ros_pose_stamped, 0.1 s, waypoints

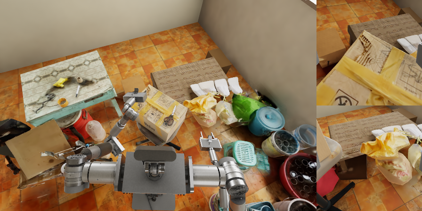R 361 -413 152, 92 0 -40, -1 -100 -4, 80. L 616 133 357, 80 -21 -56, -11 -97 21, 79. Camera -92 -6 1440, 48 0 -88, 3 -100 2
right_pose: {position: {x: 0.3614, y: -0.4135, z: 0.1515}, orientation: {x: -0.837, y: 0.016, z: -0.546, w: 0.012}}
right_gripper: {position: 0.0800}
left_pose: {position: {x: 0.6161, y: 0.1330, z: 0.3568}, orientation: {x: 0.883, y: 0.001, z: 0.454, w: 0.121}}
left_gripper: {position: 0.0794}

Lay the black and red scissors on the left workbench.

right_pose: {position: {x: 0.3614, y: -0.4135, z: 0.1515}, orientation: {x: -0.838, y: 0.017, z: -0.546, w: 0.012}}
left_pose: {position: {x: 0.5958, y: 0.1118, z: 0.3806}, orientation: {x: 0.876, y: 0.002, z: 0.460, w: 0.144}}
left_gripper: {position: 0.0800}
